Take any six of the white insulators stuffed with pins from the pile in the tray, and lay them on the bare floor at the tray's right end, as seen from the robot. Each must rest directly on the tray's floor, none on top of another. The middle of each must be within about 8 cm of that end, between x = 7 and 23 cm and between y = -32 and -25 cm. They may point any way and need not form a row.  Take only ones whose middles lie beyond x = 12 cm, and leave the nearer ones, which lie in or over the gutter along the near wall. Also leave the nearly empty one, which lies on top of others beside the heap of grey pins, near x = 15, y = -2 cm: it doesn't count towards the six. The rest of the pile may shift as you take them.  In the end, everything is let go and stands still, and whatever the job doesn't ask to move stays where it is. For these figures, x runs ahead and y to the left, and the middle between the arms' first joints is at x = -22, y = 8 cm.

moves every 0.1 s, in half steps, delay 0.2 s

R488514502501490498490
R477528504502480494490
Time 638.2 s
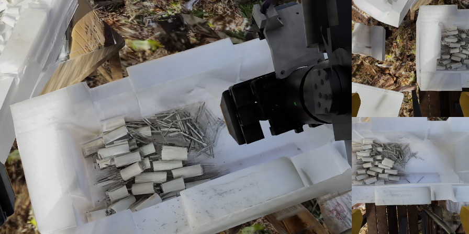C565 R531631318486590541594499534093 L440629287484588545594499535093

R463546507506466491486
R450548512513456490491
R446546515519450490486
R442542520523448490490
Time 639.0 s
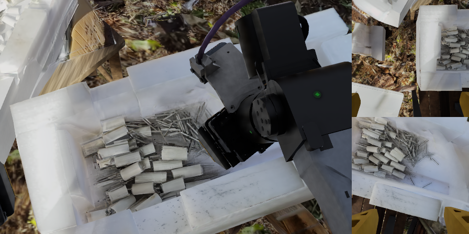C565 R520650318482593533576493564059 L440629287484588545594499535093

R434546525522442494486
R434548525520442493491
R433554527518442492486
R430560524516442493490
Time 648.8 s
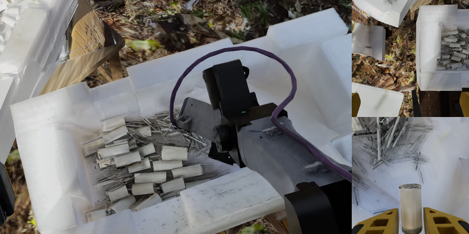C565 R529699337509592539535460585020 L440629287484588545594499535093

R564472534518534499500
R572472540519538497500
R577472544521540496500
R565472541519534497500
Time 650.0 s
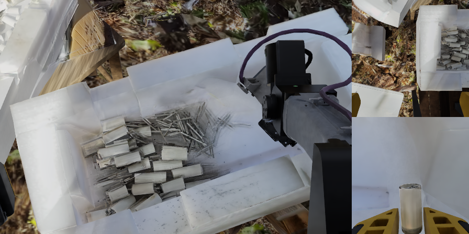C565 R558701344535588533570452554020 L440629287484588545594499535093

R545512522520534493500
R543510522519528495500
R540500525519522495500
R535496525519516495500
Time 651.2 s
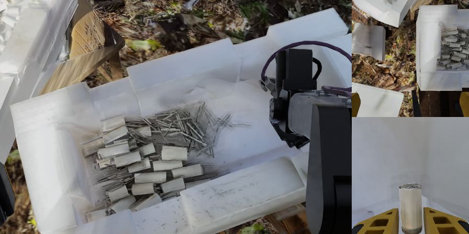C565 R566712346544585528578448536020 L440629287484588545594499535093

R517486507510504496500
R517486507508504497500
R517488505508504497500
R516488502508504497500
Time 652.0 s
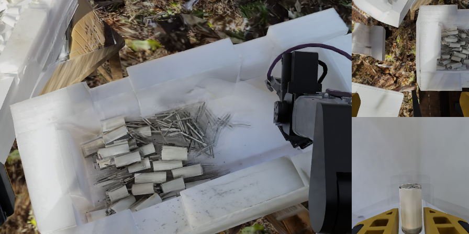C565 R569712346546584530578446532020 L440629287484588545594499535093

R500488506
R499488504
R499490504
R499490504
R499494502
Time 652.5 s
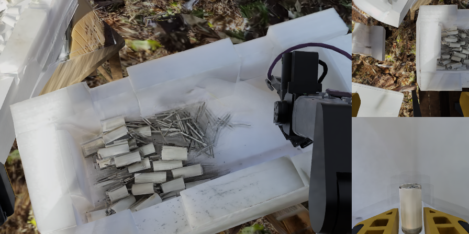C565 R569712347546583531577445532020 L440629287484588545594499535093

hold
hold
hold
hold
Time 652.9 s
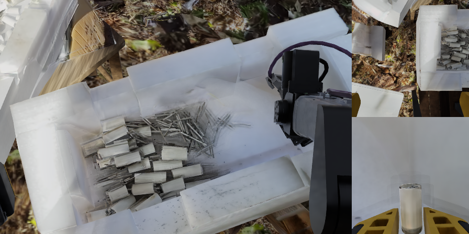C565 R569711347546583532577445531020 L440629287484588545594499535093

R500510500
R500520500
R500522500
R501530498
R500536496
R500542494
R502544490493500501500
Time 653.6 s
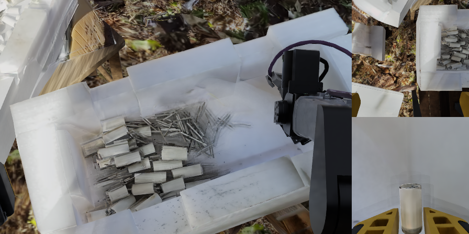C565 R569710348546582534577444530020 L440629287484588545594499535093

R501552487491500501500
R502554486490500503500
R502550486490500503500
R502544486491500501500
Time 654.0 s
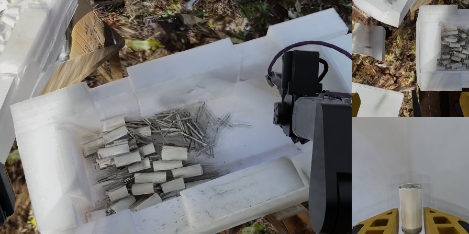C565 R569711349547581535577443529020 L440629287484588545594499535093

R501540487493502501500
R501538487492502503500
R502540486490502503500
R500540485490500503500
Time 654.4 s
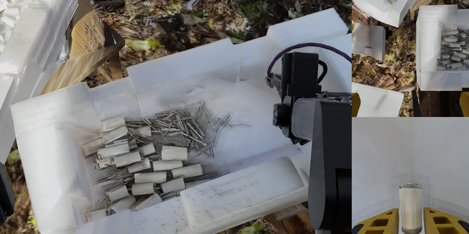C565 R569712349547581535577443530020 L440629287484588545594499535093

R501534487493500501500
R500518494
R500504500
hold
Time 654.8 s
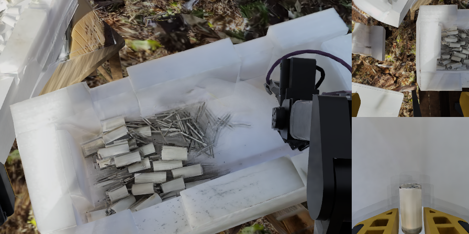C565 R570717347546583532577445532020 L440629287484588545594499535093

hold
hold
hold
R498502499499500502514
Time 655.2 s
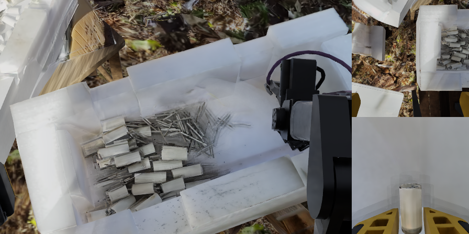C565 R570717348547583532577444531020 L440629287484588545594499535093

R498502499499500502507
hold
hold
hold
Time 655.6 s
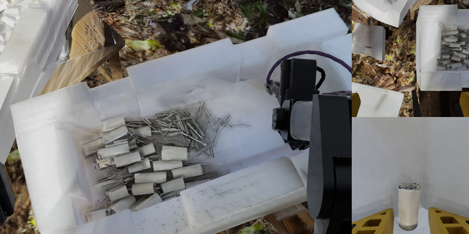C565 R570717348547583532577444531029 L440629287484588545594499535093

hold
hold
hold
hold
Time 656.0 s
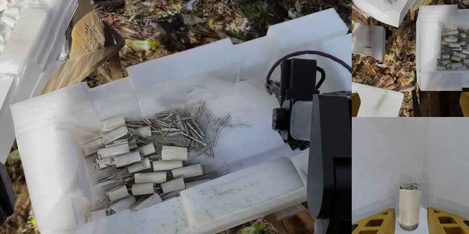C565 R570717348546583532577445531027 L440629287484588545594499535093

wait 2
R502492501
R502484505503500499500
R499476504
R495466502
R489452500
R483436500
R473408504503488499500
R461390510502474501500
R436386509499460504500
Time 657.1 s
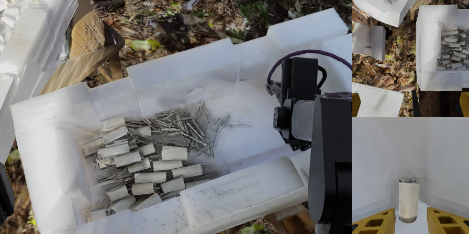C565 R570715346546583531577446532027 L440629287484588545594499535093

R419390504496448505500
R403416493493446506500
R397440482491446505500
R415462481491456505500
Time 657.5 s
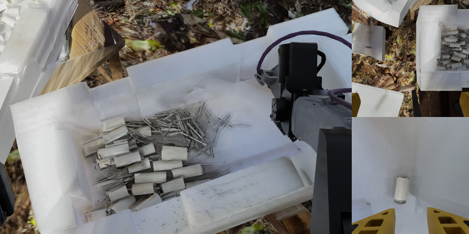C565 R562701347539584539572447544027 L440629287484588545594499535093

R414476472490458504500
R413484465490458504500
R420486463492460503500
R415484466494458504500
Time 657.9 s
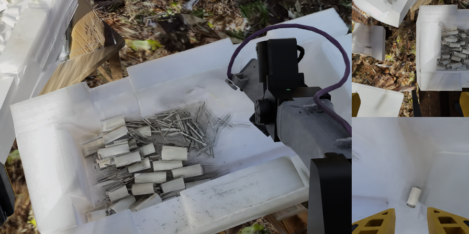C565 R550696346528586543562450560027 L440629287484588545594499535093

R413482465494458504500
R420482470494462504500
R417482466494460504500
R415484464494458504500
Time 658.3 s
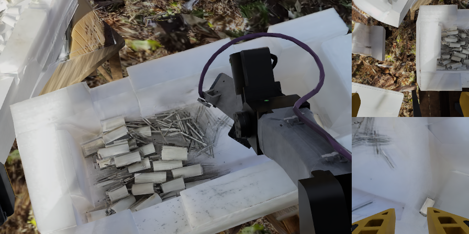C565 R538696343518588544550453573027 L440629287484588545594499535093

R424484465494462504500
R418484463495460507500
R414484461493458506500
R422482464495462507500
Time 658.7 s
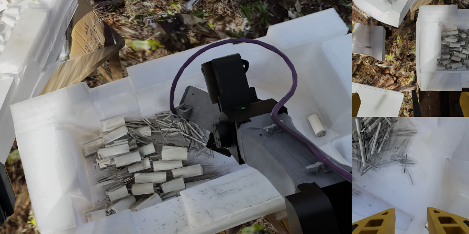C565 R526696340508590544537456582027 L440629287484588545594499535093

R416482462495458507500
R415480464495458507500
R421480466496462505500
R416478468495460507500
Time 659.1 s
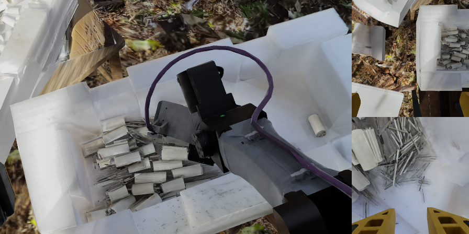C565 R515697336498591541522460589027 L440629287484588545594499535093

R411476470495458507500
R417476475497460507500
R414490474495458507500
R412504471491456505500
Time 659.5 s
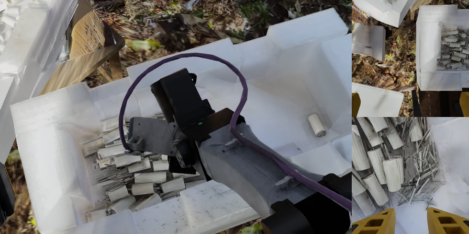C565 R503696331489592538506462592027 L440629287484588545594499535093

R421508472491460505500
R428522480491460505500
R442528488493464506500
R448534496495464507500
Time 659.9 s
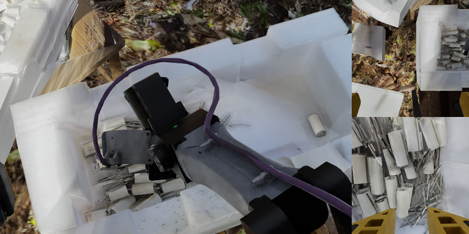C565 R493697329482592533492465593027 L440629287484588545594499535093

R454516501501472509500
R454504507504478510500
R456500512506484511500
R458506513507488509500
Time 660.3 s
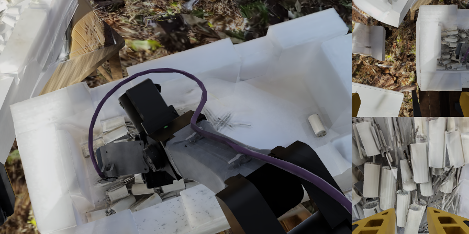C565 R490705326478595524479471593027 L440629287484588545594499535093

R461506510505488509500
R462502508505490509500
R464500509505490509500
R464500509505492509500
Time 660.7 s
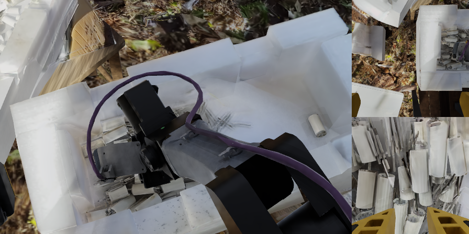C565 R488708327477594524477471593027 L440629287484588545594499535093

R464502509506492507500
R467498508506492507500
R467492508506492507500
R471488508506492507500
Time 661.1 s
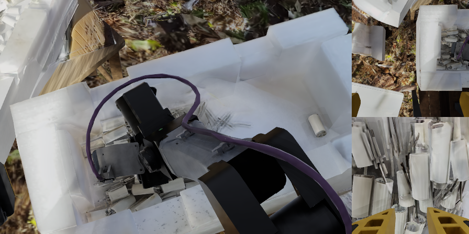C565 R487711328476594524476470592027 L440629287484588545594499535093

R472486506504492506500
R472488506504492506500
R473488504504494506500
R478490502502494505500
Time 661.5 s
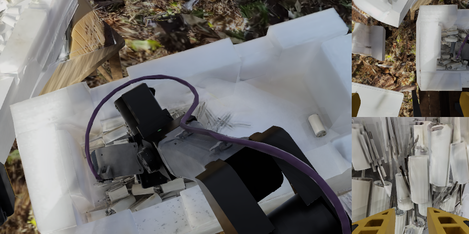C565 R486711328475594525475469592027 L440629287484588545594499535093

R487494499
R493496501
hold
hold
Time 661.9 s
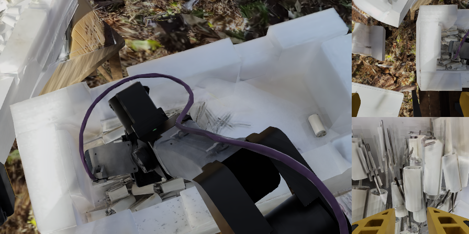C565 R483710329473593525474468591027 L440629287484588545594499535093

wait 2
R497506503495504502500
R493512506490504504500
R493512506490506504500
R500516500490506503500
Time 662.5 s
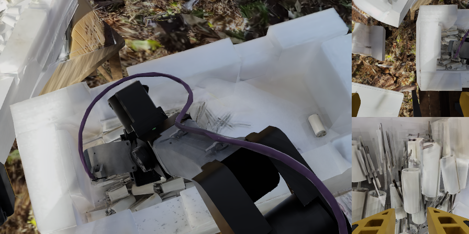C565 R483710329472593525474468591027 L440629287484588545594499535093

R501518496491506501500
R503518497494506500500
R504516500494508500500
R505512504496508500500
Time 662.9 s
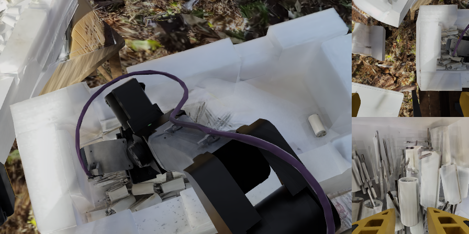C565 R480712330470593522473469591027 L440629287484588545594499535093

R504508506497508501500
R505506504497508501500
R505502504497508501500
R505502504497508501500
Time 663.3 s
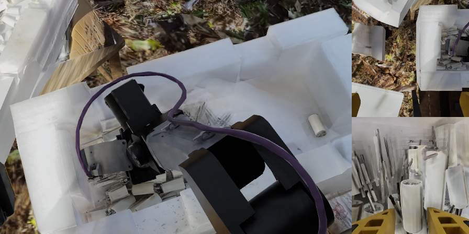C565 R480714330471593521473471592027 L440629287484588545594499535093

R505502504497508501500
R505502504497508501500
R504502501499506502500
R504502501
R504502501
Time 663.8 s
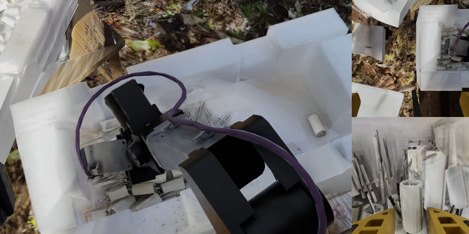C565 R480714330471593521474472592027 L440629287484588545594499535093

R504502501
R504502501
R504502501
R504502501
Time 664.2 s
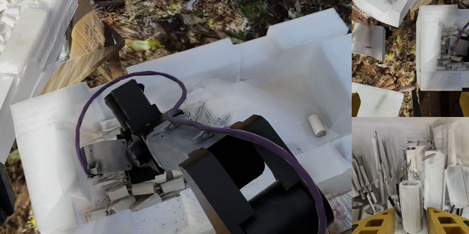C565 R480714330470593521476472593027 L440629287484588545594499535093

R504502500
R505504498
R505504498
R505504498
R505502498
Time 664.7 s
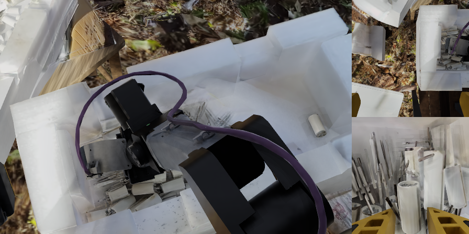C565 R480714330470593521476471593027 L440629287484588545594499535093

R505502498
R503502499
hold
R498500499499500497495
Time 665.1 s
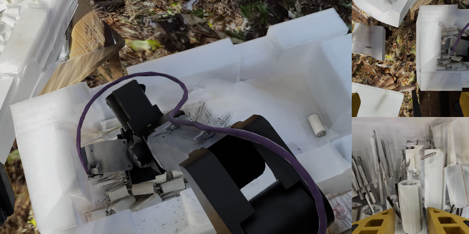C565 R480714330470593521476471593027 L440629287484588545594499535093

R496498499499500497495
R496498499499500497492
R496498499499500497492
R495488502503500499492
